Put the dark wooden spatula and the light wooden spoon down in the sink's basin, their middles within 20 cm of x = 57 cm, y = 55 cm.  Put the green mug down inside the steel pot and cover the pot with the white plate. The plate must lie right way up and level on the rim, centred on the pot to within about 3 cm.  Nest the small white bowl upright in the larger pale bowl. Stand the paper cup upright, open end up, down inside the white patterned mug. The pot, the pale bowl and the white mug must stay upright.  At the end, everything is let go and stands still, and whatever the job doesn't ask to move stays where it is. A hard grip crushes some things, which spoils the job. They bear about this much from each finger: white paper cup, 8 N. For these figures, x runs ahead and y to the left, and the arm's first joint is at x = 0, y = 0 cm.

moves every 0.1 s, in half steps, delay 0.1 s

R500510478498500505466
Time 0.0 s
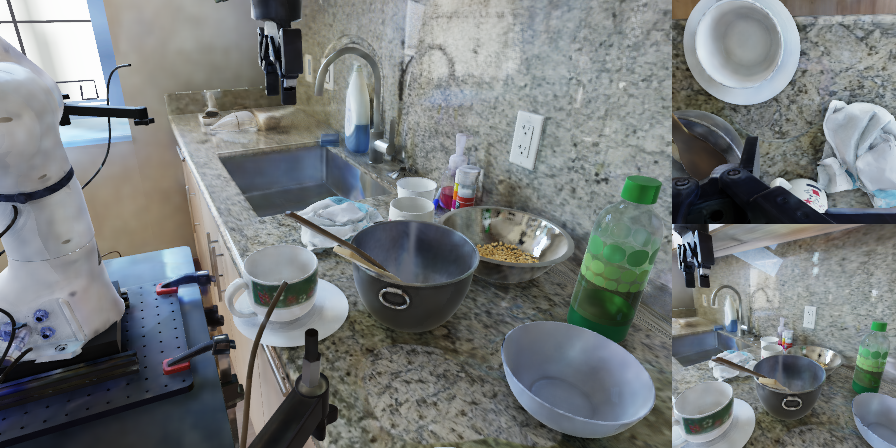C527 R477537425499600496463503593089e369454379

R501518457497500508466
R502530432494500514469
R503536411494498519478
R509538402491498522488
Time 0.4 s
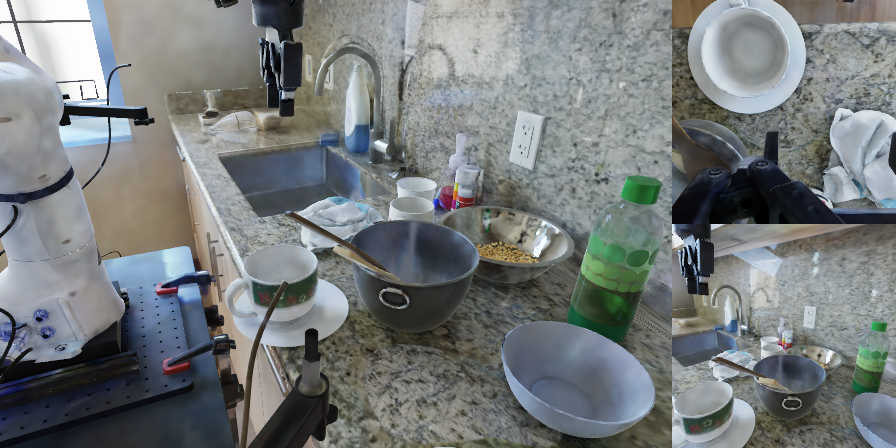C527 R477540421495600496463502593063e370453379

R514540402491498522500
R523540406490496525500
R533538413490496525500
R546536417488496526500
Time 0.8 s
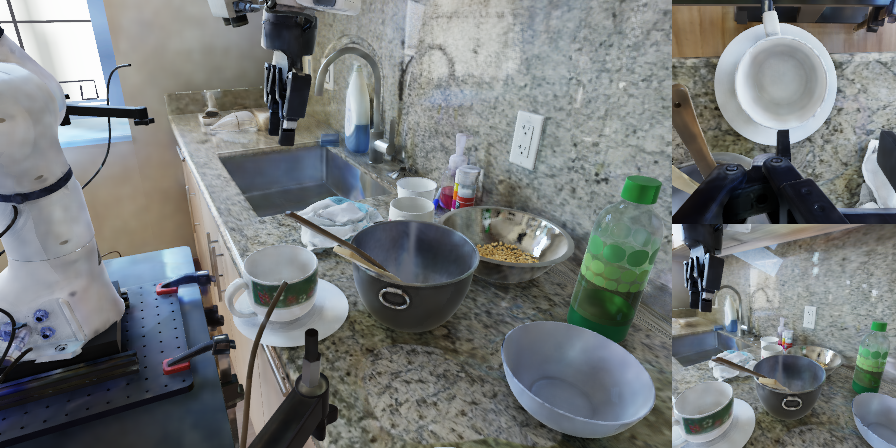C527 R478547408485599493463501593055e376452381

R556536423489498528500
R567536429489498528500
R575536436489496528500
R582534444489496528500
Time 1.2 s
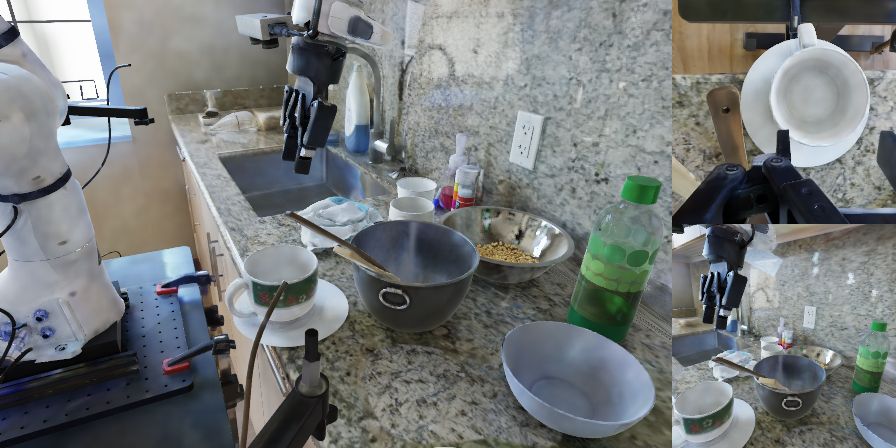C527 R483553399476597490463500593055e388449384

R579530452488496526500
R568522462490498521500
R561516470491498518500
R552508474494498514500
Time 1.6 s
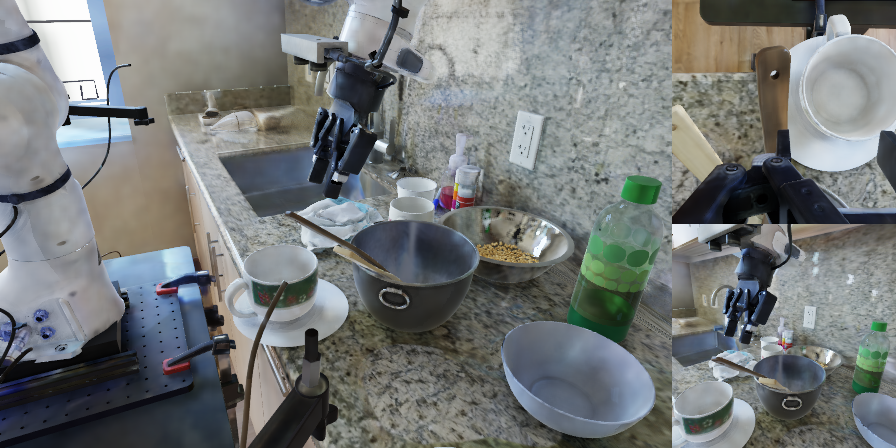C527 R494560392465593486462500592055e407450390

R545502478495498513500
R537498480496498511500
R531496482496498511500
R523496484497498508500
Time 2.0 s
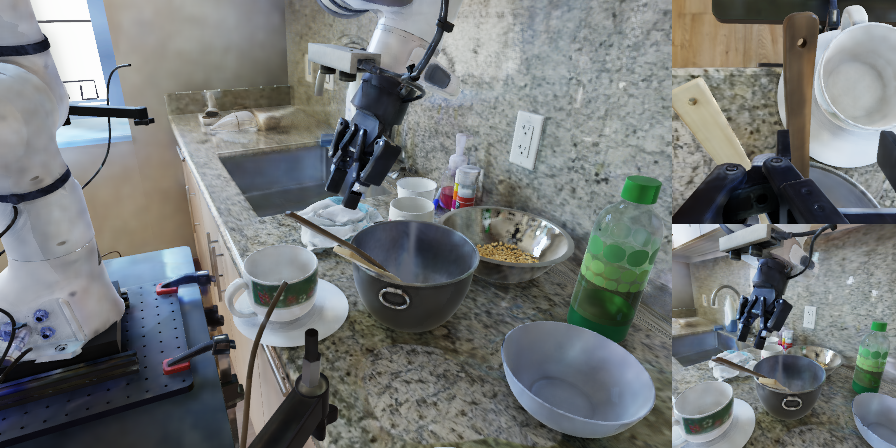C527 R499562391461591483462500592055e416451393

R522496485499498507500
R520496486499498507500
R520496486499500507500
R519494488499500507500
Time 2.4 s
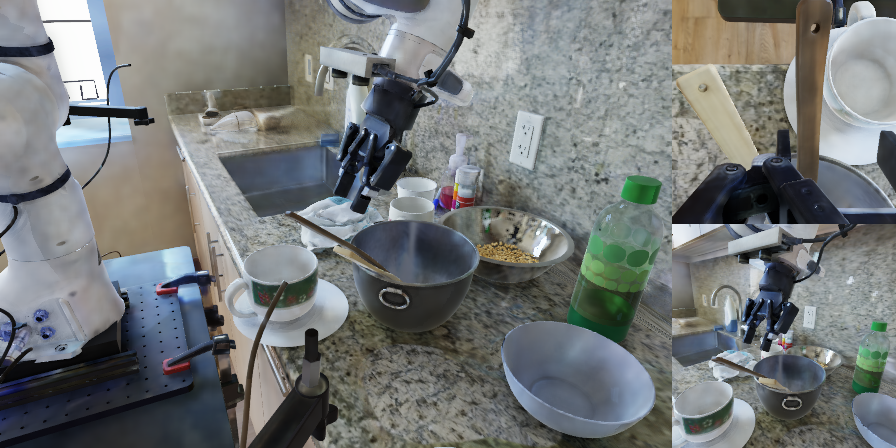C527 R503563389459590482461500592055e421453394

R515494490499500507500
R512492492
R507490492
R505488493
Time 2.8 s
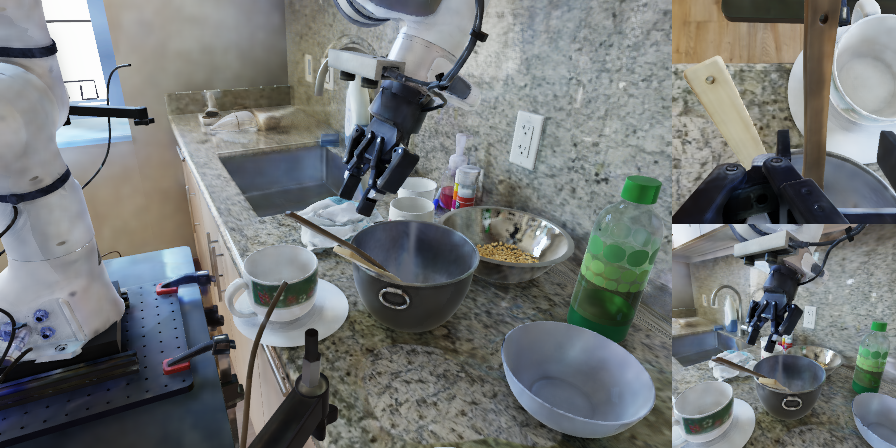C527 R504564389458589482461501592055e424454395

R504488494
R501488493
R502492495
R503496496
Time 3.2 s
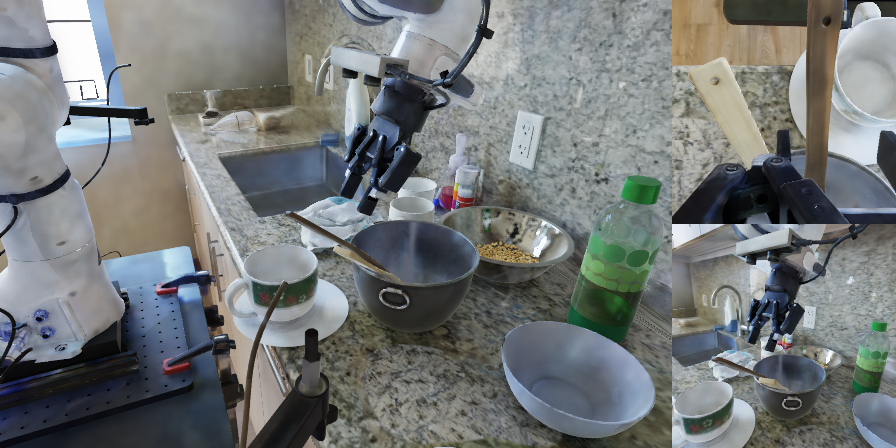C527 R504563388457588482461500592055e424454395

hold
hold
R500502504
R498500505
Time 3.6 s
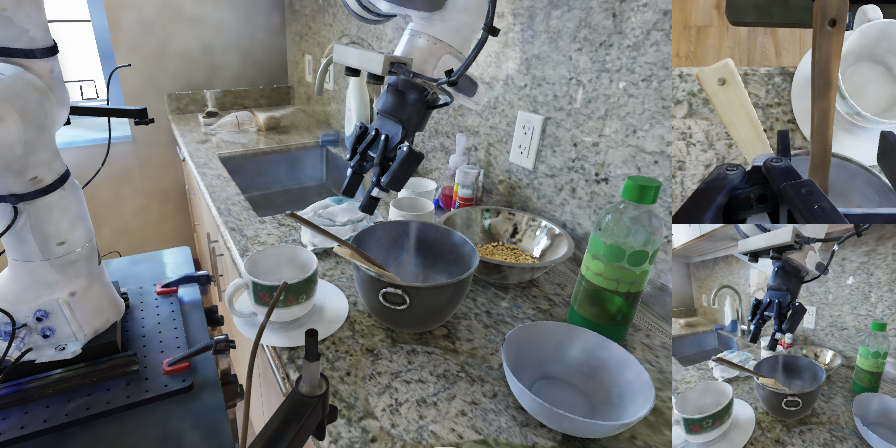C527 R505563388456588482461500592055e425454395

R497500504
R497498504
R499498503
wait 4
R487516497499498498500
R477536494
R468554489499496498500
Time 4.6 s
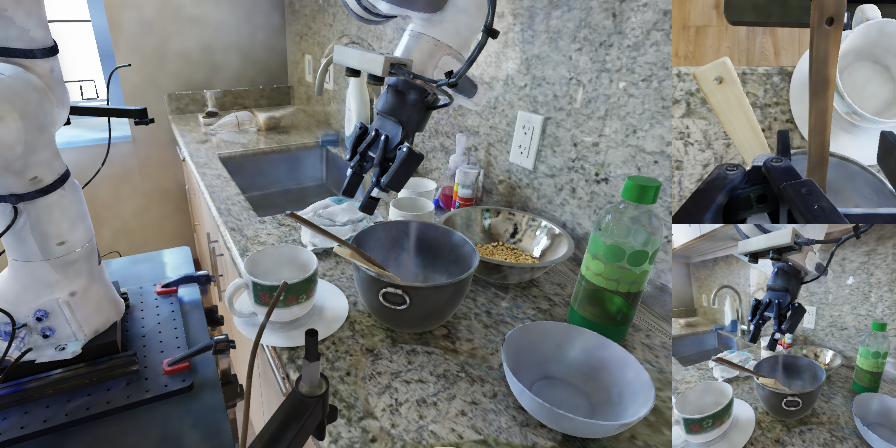C527 R504563388456588482461499592055e425454395

R464568486
R465570484500496496500
R467568483499496494500
R473556482499496494500
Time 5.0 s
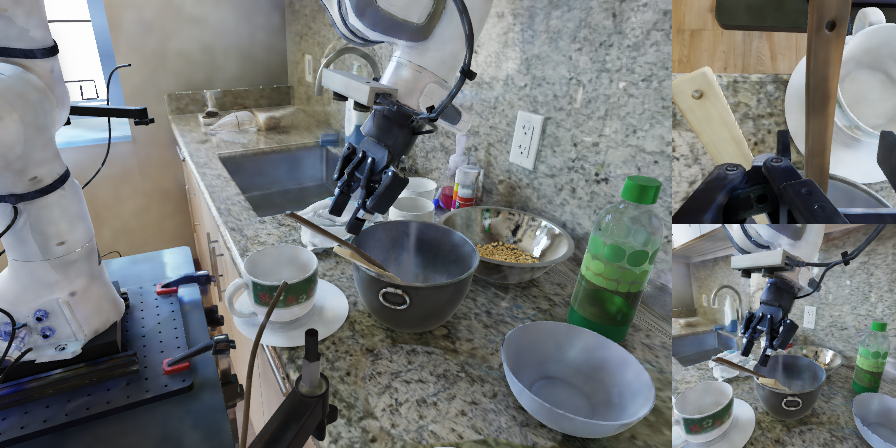C527 R500571387455587482461498592055e425454395

R479546484499496494500
R488528484497496495500
R494518487497496495500
R498510487497496495460
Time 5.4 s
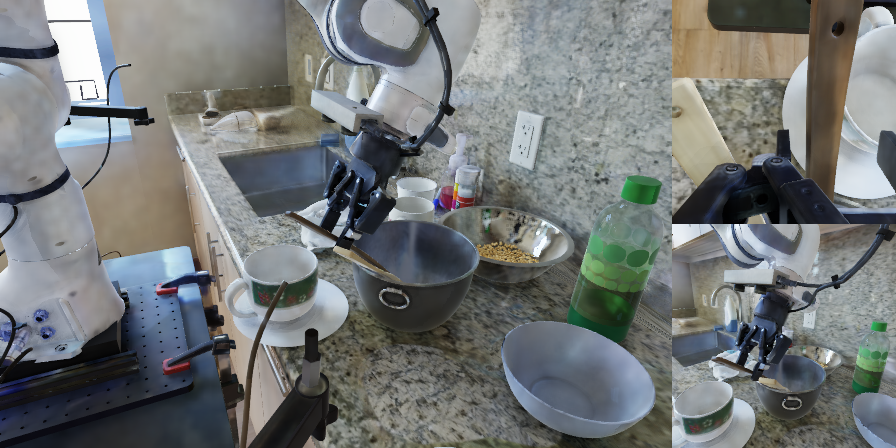C527 R497577387454587483461498592055e425454394

R501508488496496493460
R501508488496496493460
R501508488497496495460
R497506490497496495466
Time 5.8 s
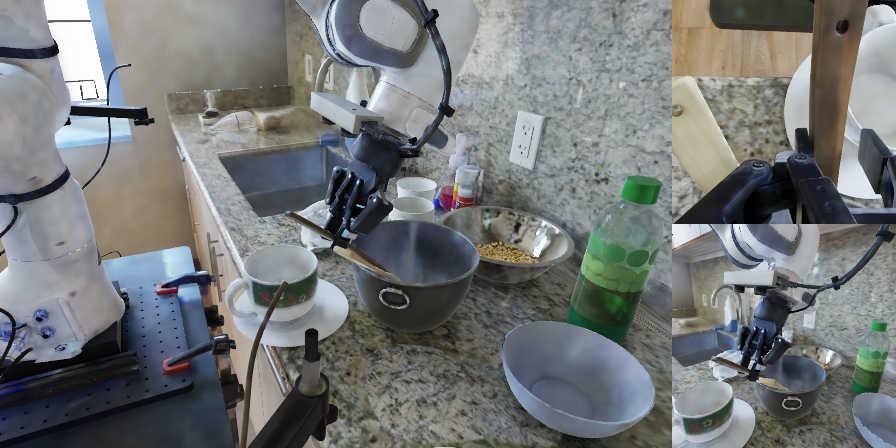C527 R497577386455588482460498592034e425454394

R496502493498498496476
R497500495500498496480
R498500496499500498480
R499500498500500500480
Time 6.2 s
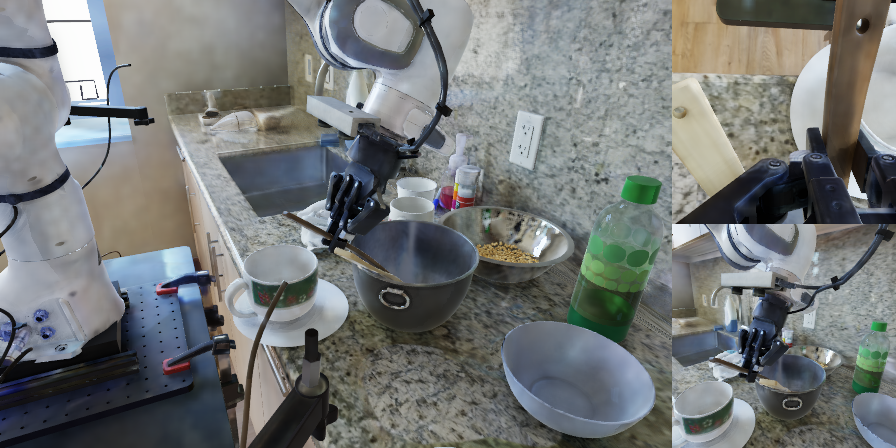C527 R497578385458588481458500591020e424454394

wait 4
R495480498501500497490
R489458496504500494490
R484434499506500486490
R479414502512500479490
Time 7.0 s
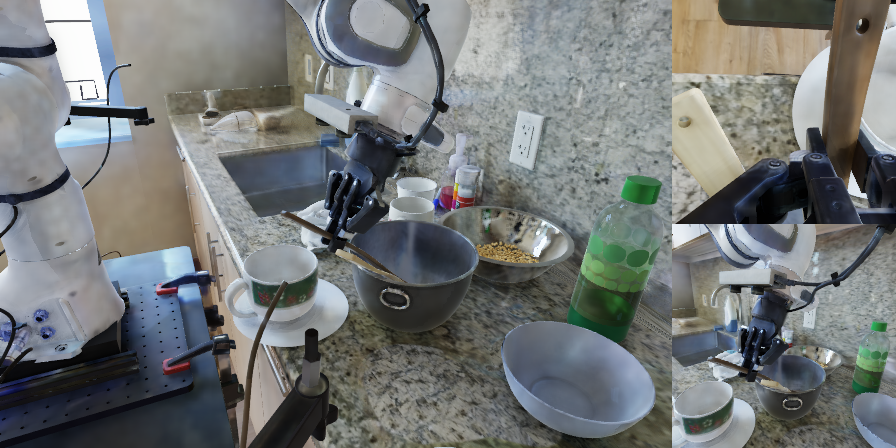C527 R497576385459589481459500591020e421453393

R475410512515500468490
R473416522518498460490
R476432528521498456490
R476446532521498456490
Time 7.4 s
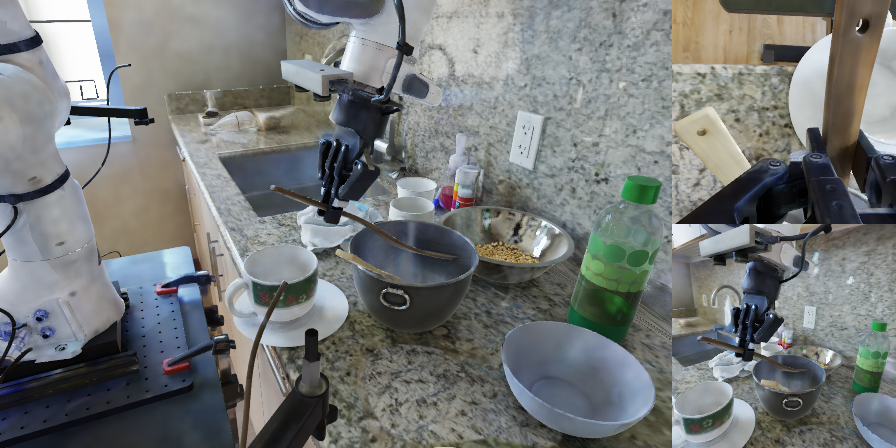C527 R495565386472595487459501591020e406450389

R480462528518498464490
R483472524517500471490
R488482517511500481490
R495490513508502489490
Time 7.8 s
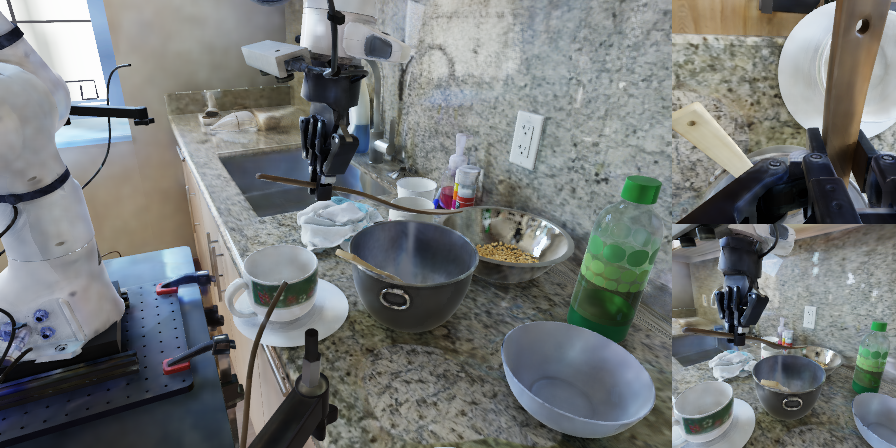C527 R492559389489599493458501591020e389449384

R500496509506502495490
R506498508504502496490
R508498507
R508498507
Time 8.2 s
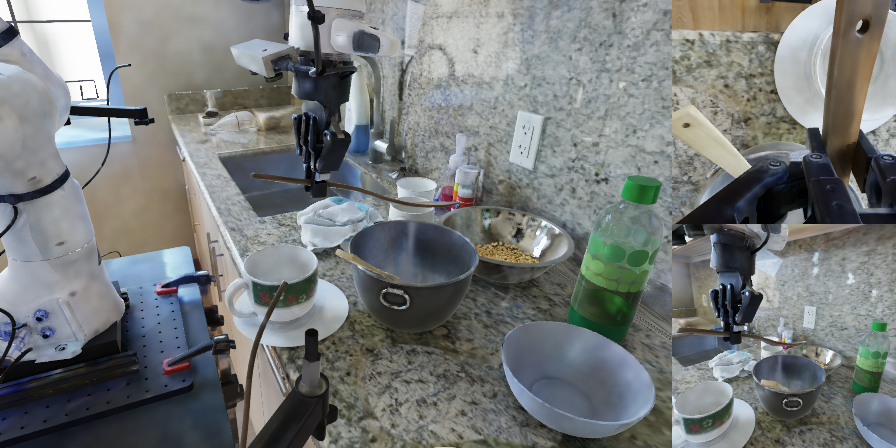C527 R491559389491599495458501591020e385450383

R505496506
R504496504
R502498504
R501498502
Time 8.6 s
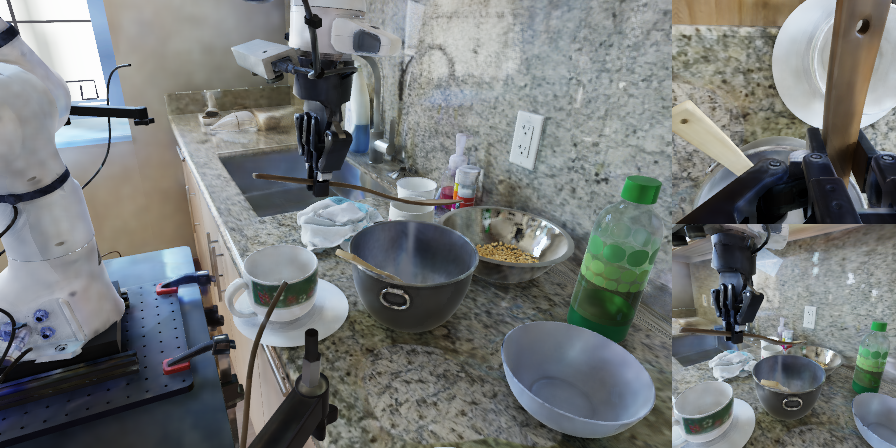C527 R492558390492600496459500591020e385450383

hold
hold
R498502523500494500490
R496508546502490499490
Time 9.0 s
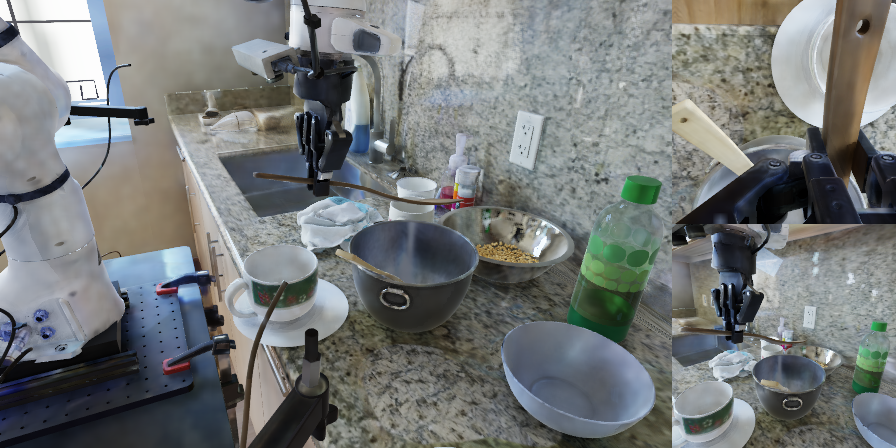C527 R492558390493600496459500591020e385450383

R494516570504484498490
R491522587504480500490
R489524595504478500490
R490526597504478500490
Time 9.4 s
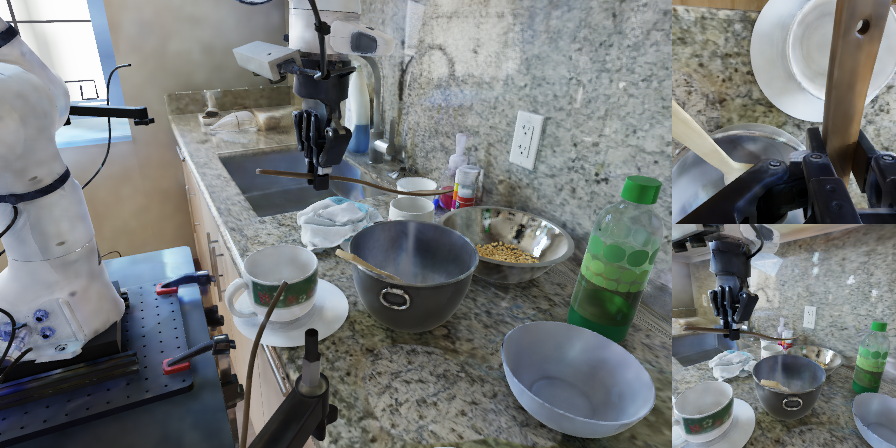C527 R492560399494600498453499588020e385450384

R492528597504478500490
R491530596503480501490
R494530597503480501490
R494530597503480501490
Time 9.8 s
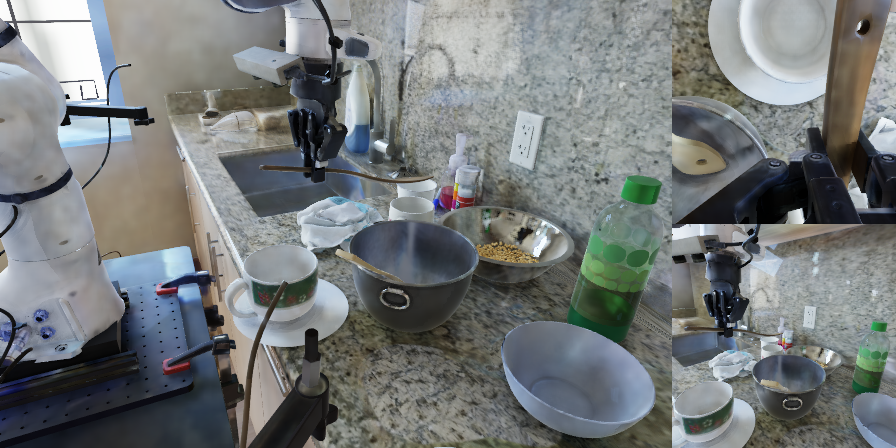C527 R490562413495600499445498583020e386449384

R495532598503480501490
R494532597503478501490
R495532598503478501490
R495530598503478501490
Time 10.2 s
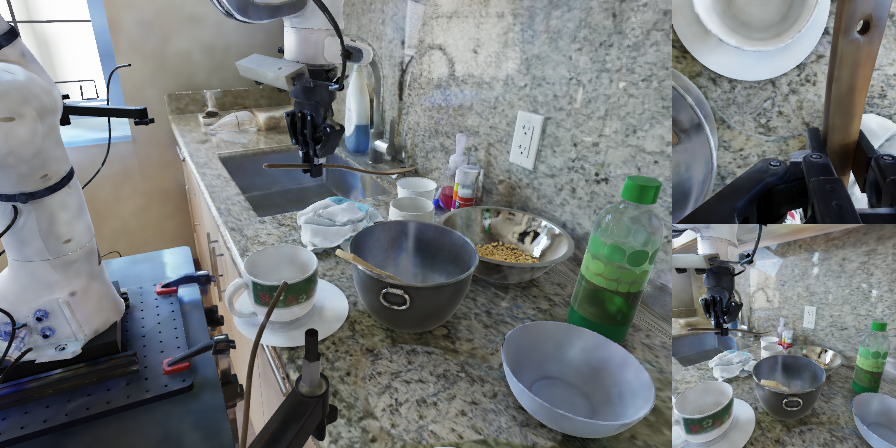C527 R488565427496600500437497577020e390449387

R496528600503478501490
R499528601503480501490
R501526602503480501490
R501528602503478501490
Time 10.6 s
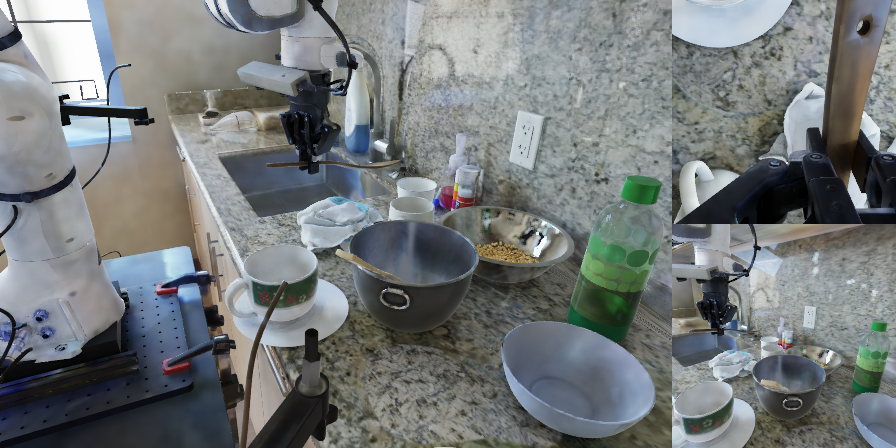C527 R487569441497600502430497571020e394449390

R501528602503478501490
R500530605503478501490
R500530605503478501490
R500530605501478502490
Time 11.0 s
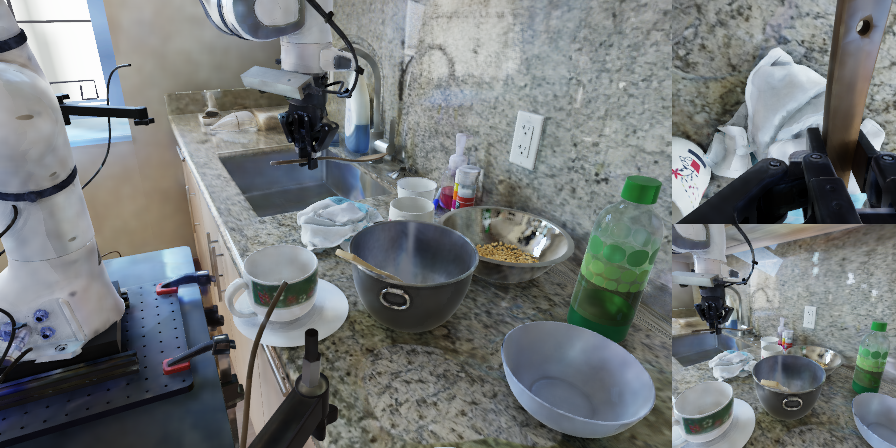C527 R485572455498600504423496564020e399449394

R500530605501478502490
R499530607503478501490
R499532607503478501490
R499532607503478501490
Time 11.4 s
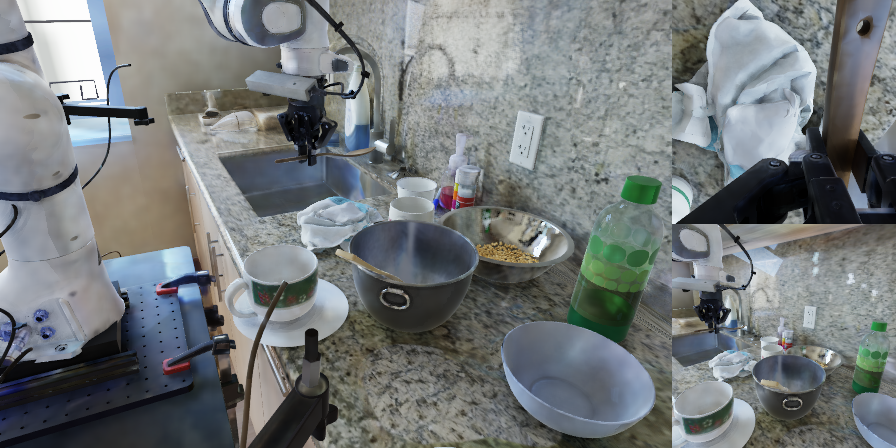C527 R484574468499600505417496555020e405450400

R499532607503478501490
R498532608503478501490
R498534608501478502490
R498534608501478502490
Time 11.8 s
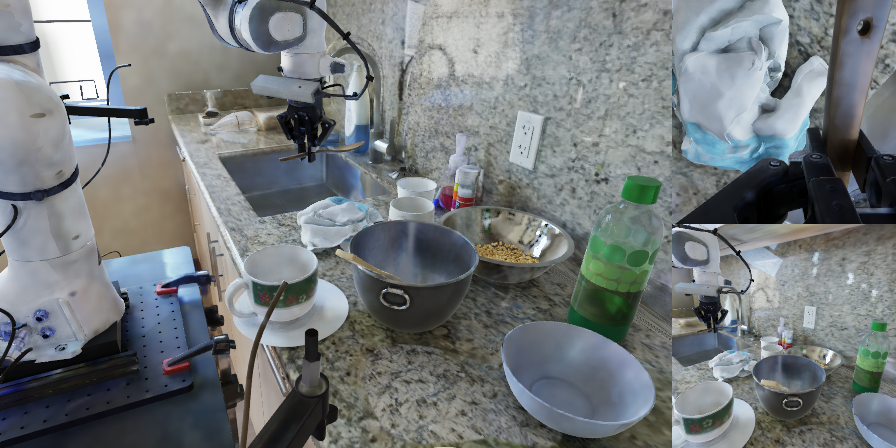C527 R483577481500600507412496548020e410451405

R498536608501478502490
R499536607502478499490
R499538607502478499490
R500540605502478499490
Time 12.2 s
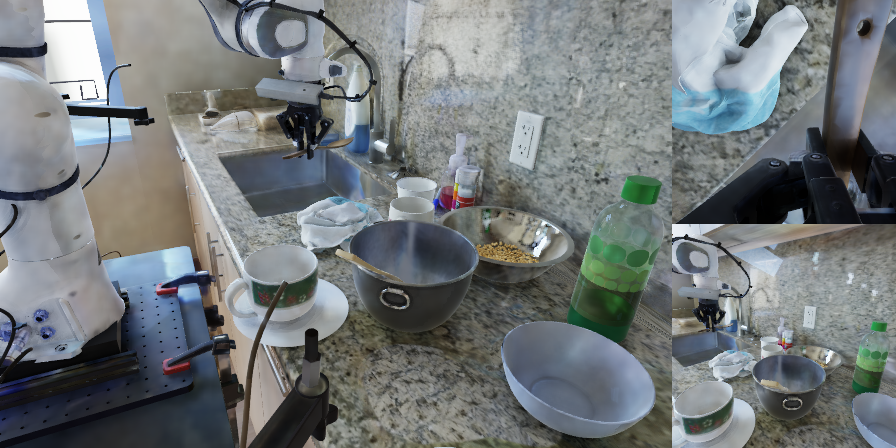C527 R482580497499600509408495538020e416455413

R501546602499476498490
R503552601499476498490
R501560598498474496490
R502568595500474496490
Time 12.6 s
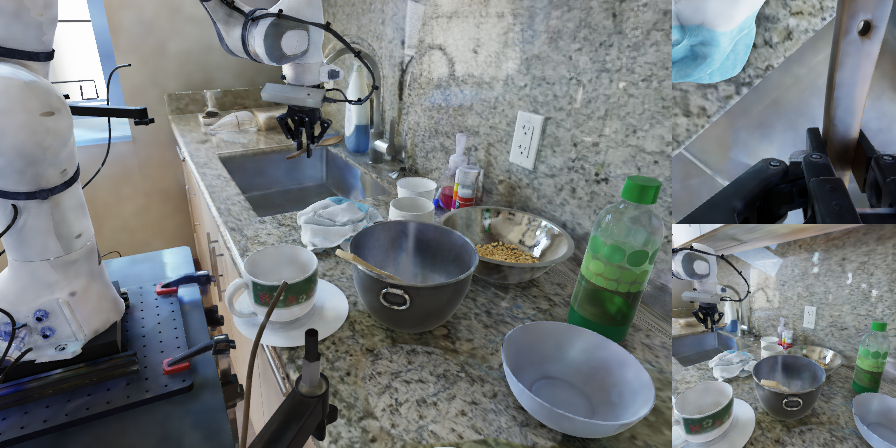C527 R480584510498599511404495529020e422459420

R502578590500474496490
R502584586500474496490
R503590579500474496490
R503594574500474496490
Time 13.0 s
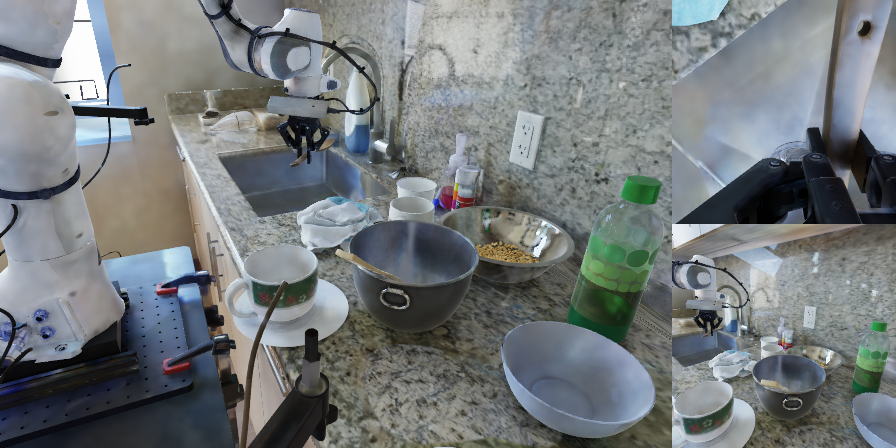C527 R479592522498599513402495518020e428465428

R502600568500474496490
R501604562500474496490
R501608555500474496490
R501610551500474496490
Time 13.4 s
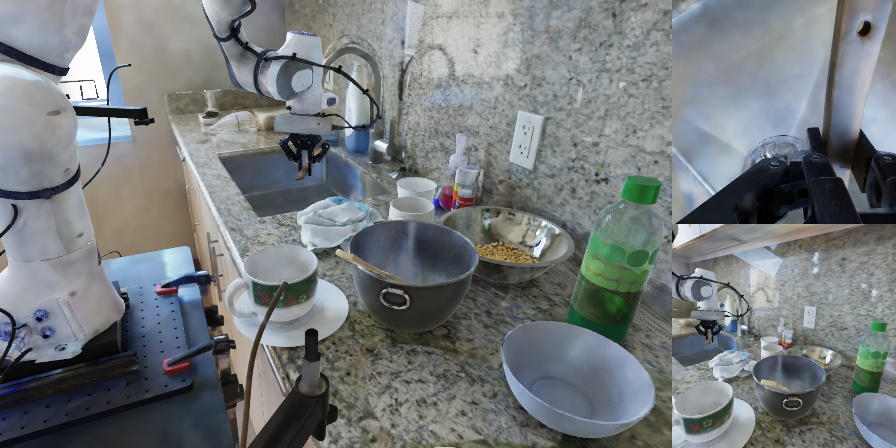C527 R479604530497599515400496507020e433474436

R502610548500476496490
R502612548500476496490
R501612547500476496490
R499614547499474494490
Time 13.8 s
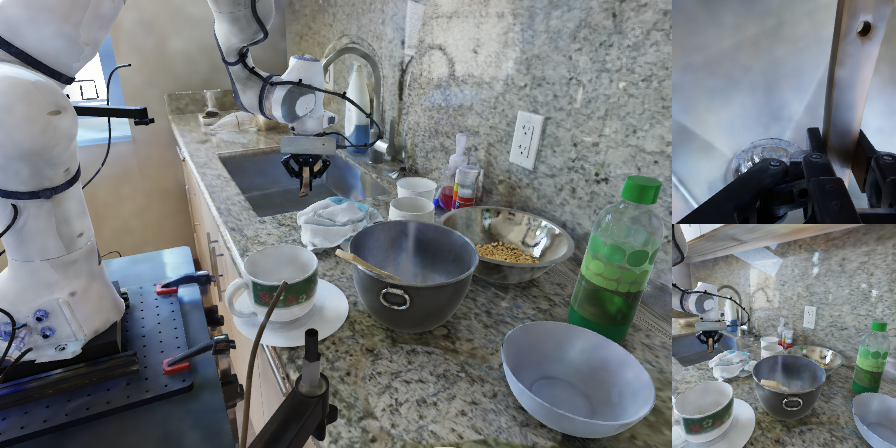C527 R479617535496599516400497498020e438483442

R498614546501474493490
R496616546501476493490
R498610541500480496490
R499604534500482496490
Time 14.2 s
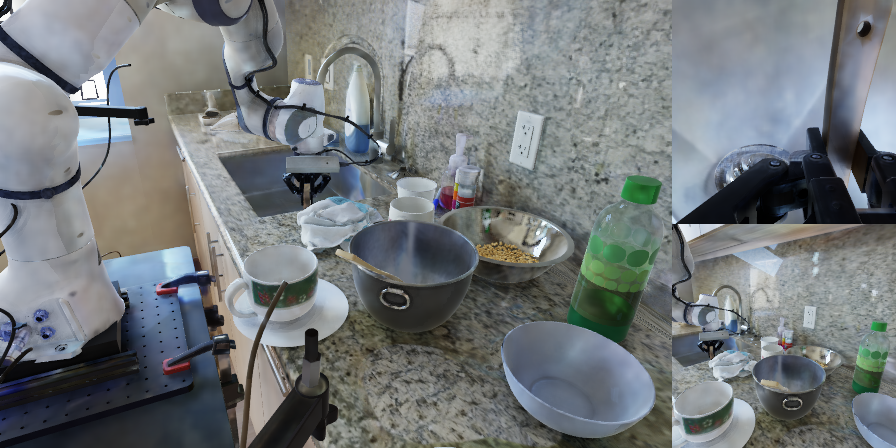C527 R479629540496598518401498489020e442493446

R501596529498486496490
R501588524497488495490
R498570519497490495490
R497564517497492495490
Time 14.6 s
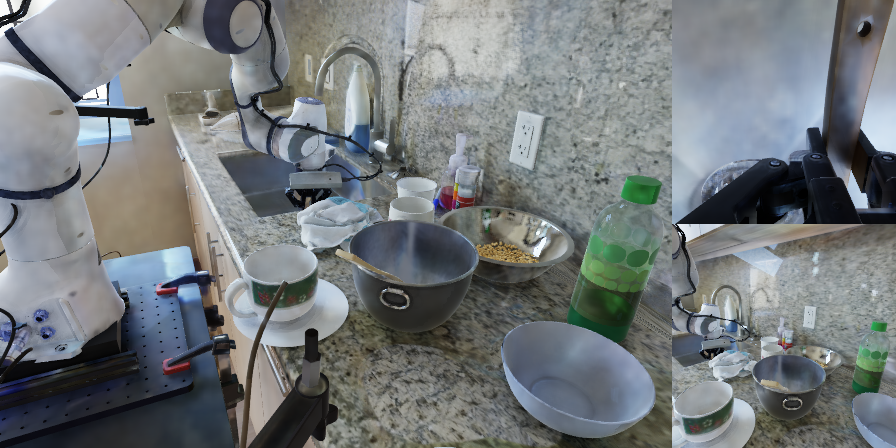C527 R479641543495598518401498484020e445503450

R497558513497492495490
R498554510496492496490
R497552508496492496490
R496548506496494496490
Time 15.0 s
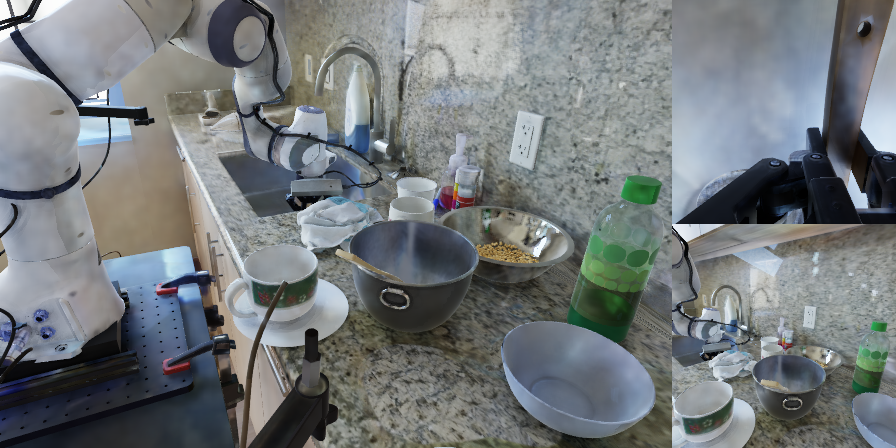C527 R479646544495598519401498484020e445508451

R496546504495494494490
R495546503495492494490
R495546503495492494490
R495544503495492494490
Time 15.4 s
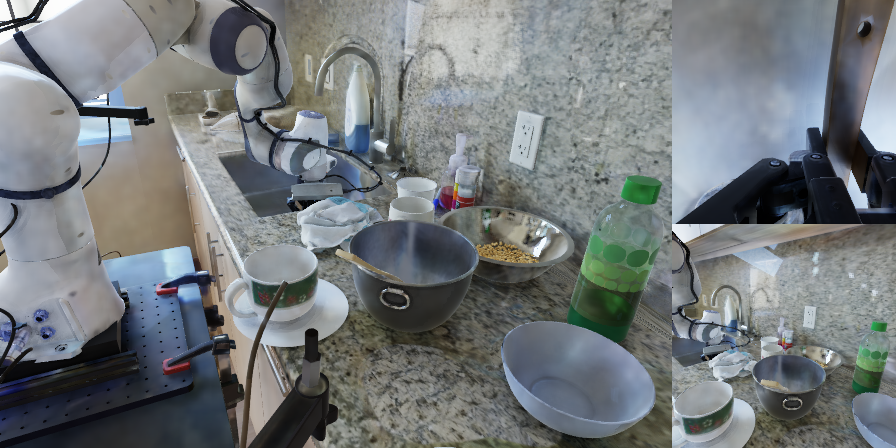C527 R480649545494598519401497484020e446511452

R496538502495494494490
R496534502495494494490
R496528500496492493490
R496526500495492494490
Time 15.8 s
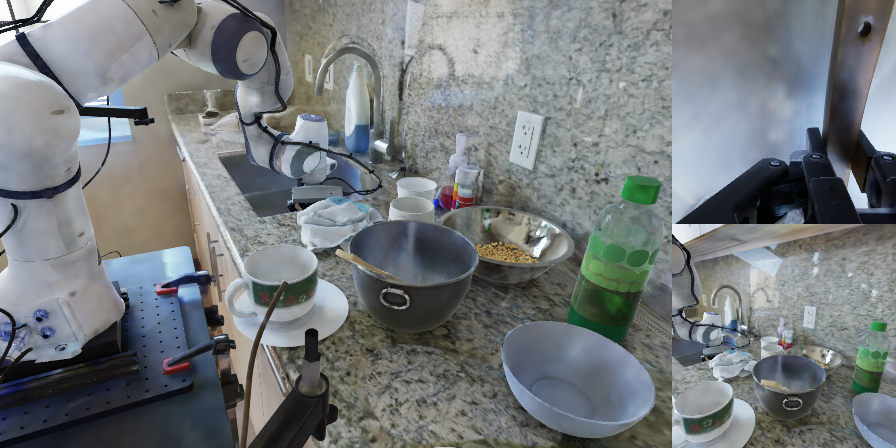C527 R480651545494598519401497484020e446513452

R495526498495492494529
R495526498495492494529
R495524498496494496529
R496520497496496497521
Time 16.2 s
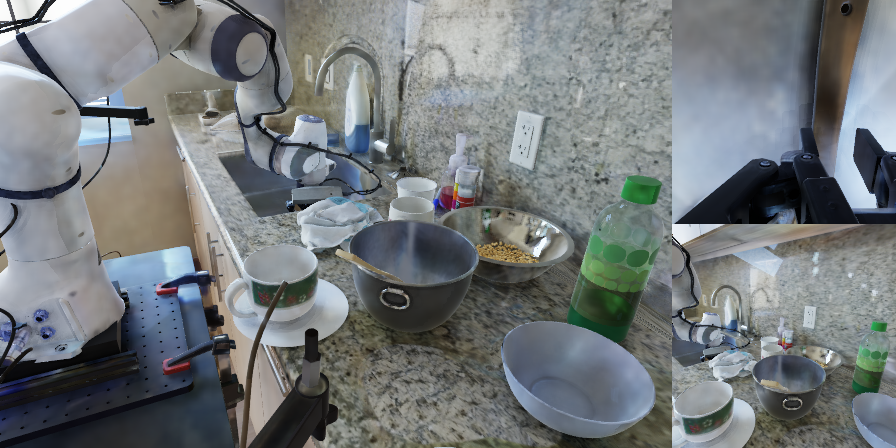C527 R479652545495598519402499482028e445514453

R499512498499500498512
R504504498
R504498498
R502496499
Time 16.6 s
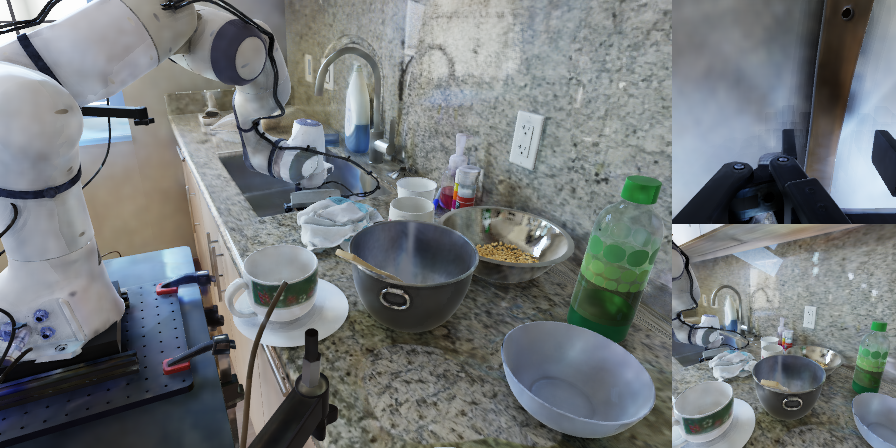C527 R479655545496598517402500480050e444516454

R500496500
R499496498
R499496498
R496498497
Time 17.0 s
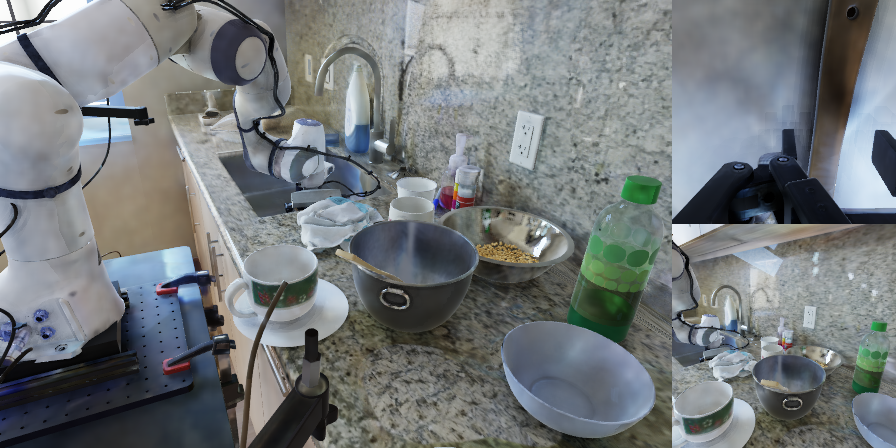C527 R479655545497598517402500481050e445516454

R496498497
R496498497
R496498497
R496498497
R496498497
R496498497
R498498496
R498496496
R499496498
R499496498
R499496498
R499496498
hold
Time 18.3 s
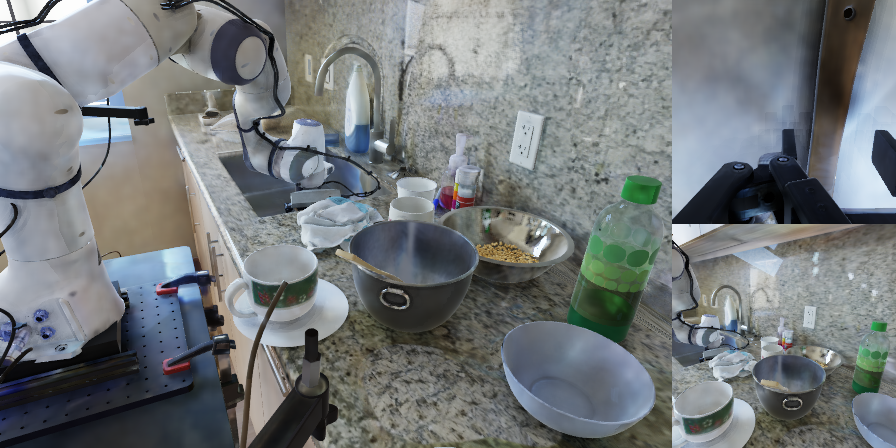C527 R479655545497598518402500481050e445515454

hold
hold
hold
hold
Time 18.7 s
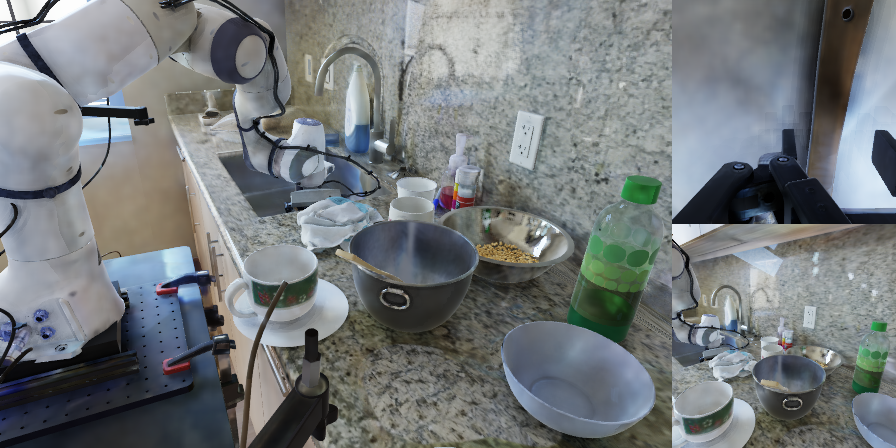C527 R479654545496598518402500481050e445515454

R500478500
R497454499
R496426497
R496406493497500499500
R495398485494502501500
R493396477492502502500
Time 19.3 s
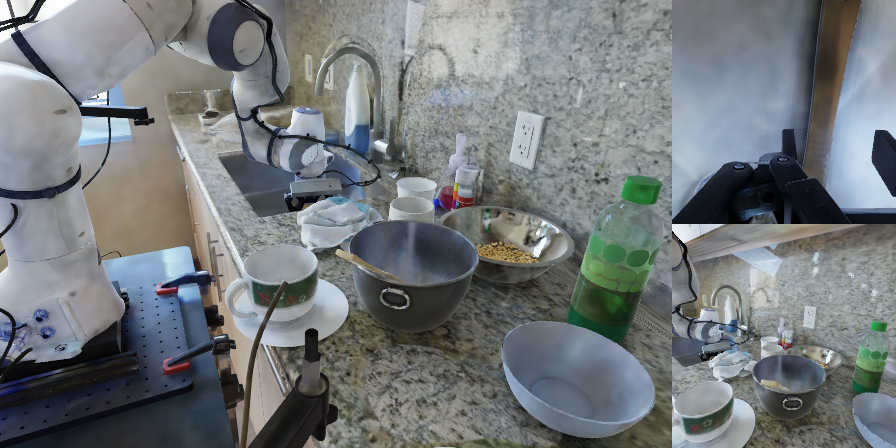C527 R479647546497598519402501481050e444510453

R492398470491504504506
R492400466491506504506
R495402462491508504505
R494402461491510504500
